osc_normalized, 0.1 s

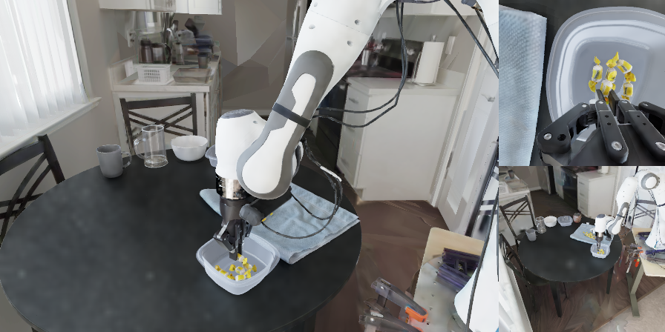R 515 84 41, -1 2 -100, 2 100 2, 13. Camera 152 589 550, 50 -76 -41, -83 -55 2

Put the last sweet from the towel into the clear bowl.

[0.002, 0.000, 0.004, 0.000, 0.000, 0.000, 1.00]
